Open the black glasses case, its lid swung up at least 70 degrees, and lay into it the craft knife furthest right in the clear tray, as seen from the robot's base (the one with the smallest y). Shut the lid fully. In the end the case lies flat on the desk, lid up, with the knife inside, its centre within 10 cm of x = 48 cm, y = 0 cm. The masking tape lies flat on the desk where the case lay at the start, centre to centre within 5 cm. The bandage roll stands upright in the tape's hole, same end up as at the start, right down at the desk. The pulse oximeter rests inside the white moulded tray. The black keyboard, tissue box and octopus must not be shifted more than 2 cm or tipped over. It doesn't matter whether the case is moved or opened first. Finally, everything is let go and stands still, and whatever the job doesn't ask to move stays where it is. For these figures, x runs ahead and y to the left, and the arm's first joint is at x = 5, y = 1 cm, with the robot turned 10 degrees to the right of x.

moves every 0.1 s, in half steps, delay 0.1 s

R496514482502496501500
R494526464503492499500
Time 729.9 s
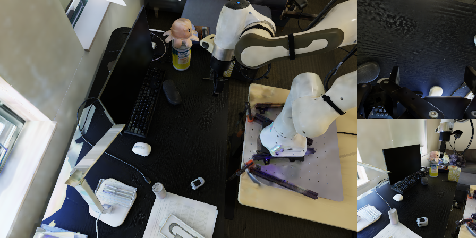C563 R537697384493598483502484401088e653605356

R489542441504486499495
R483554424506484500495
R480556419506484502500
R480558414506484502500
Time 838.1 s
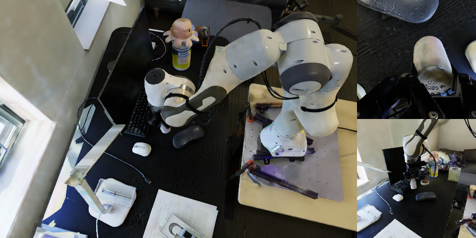C563 R483744371502600500432502427042e578610353

R524482583
R524482594
R521484573
R519484577
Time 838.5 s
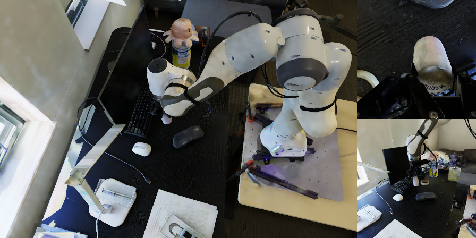C563 R485744385502600500432502426042e578610356

R517486578
R514486590
R512486574
R509488582
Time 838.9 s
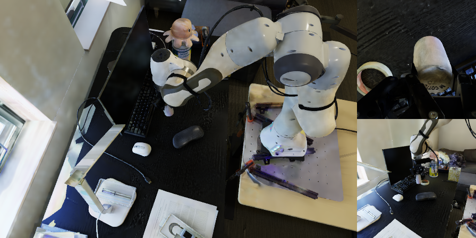C563 R487743394502600500432501426042e578610359

R506490585
R506492596
R506494579
R506496583
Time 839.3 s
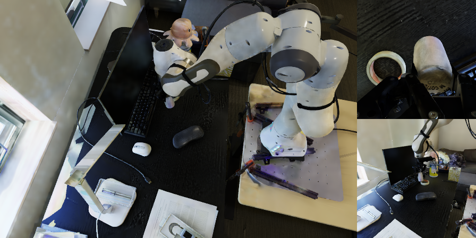C563 R488743407500600500432500426042e577611362

R505496587
R505496598
R505494580
R507508581
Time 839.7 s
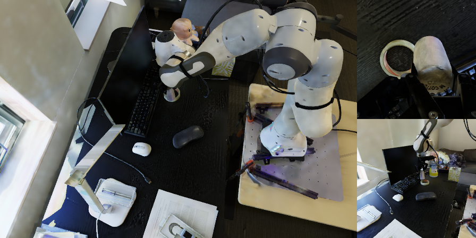C563 R489743416500600500432500426042e575613365

R507518575
R506524572
R505524570
R502526554
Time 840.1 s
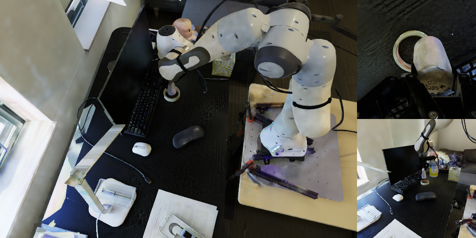C563 R490746426501600499432500426042e572615368

R498526535
R496524522
R495520515
R496516516
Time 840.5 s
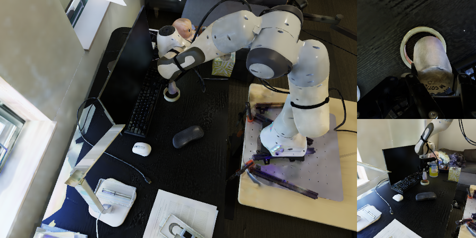C563 R491751430502600499432501426042e568619370

R498514518
R498512518
R497512520
R498506518
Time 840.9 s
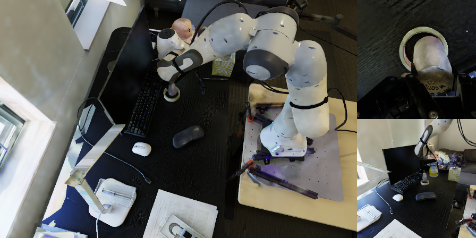C563 R491754430502600499432501426042e566620371

R498500518
R496496516
R497492514
R497492514
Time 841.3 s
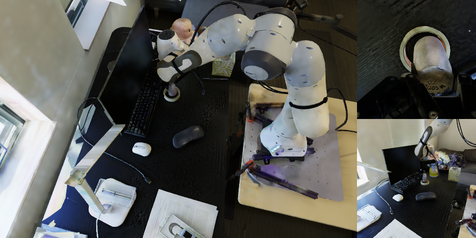C563 R490756431502600499432501426042e565621371

R500492513
R502494507
R501494503
R501496498
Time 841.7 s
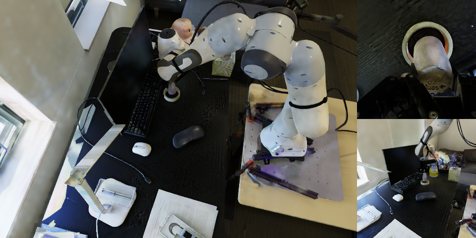C563 R490755433501600500432501427042e566621372

R501496496
R501496496
R503496497
R503496497
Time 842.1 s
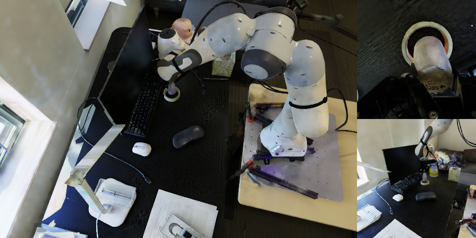C563 R490755433500600500432500427042e566621372

R503496497
R503496497
R503496497
R503498497
R505500498
R505500498
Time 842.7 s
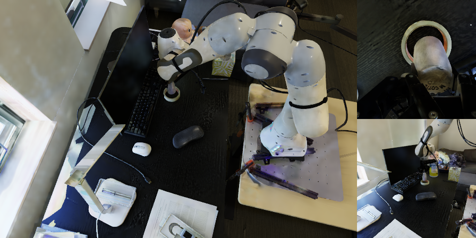C563 R490755433500600500432500427042e566621372

R505500498
R505500498
R505500498
R505500498
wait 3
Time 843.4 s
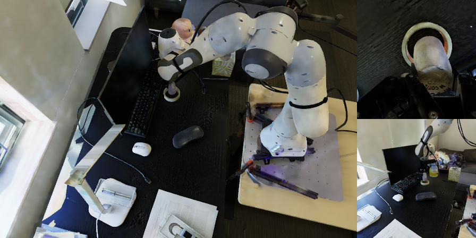C563 R490755432500600500432500427042e566621372

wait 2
R497514503
R494526504
R494530506
R493538508
R493542513
